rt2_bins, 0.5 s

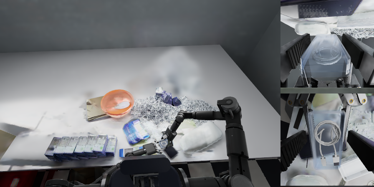R 405 -206 94, -10 22 -97, 95 32 -2, 73. L 406 -211 66, 33 -92 -24, 94 33 0, 58. Camera -88 20 1280, 67 -3 -74, -6 -100 -1

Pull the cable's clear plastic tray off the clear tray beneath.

0 127 131 129 128 126 127 0 128 128 128 128 128 128 75
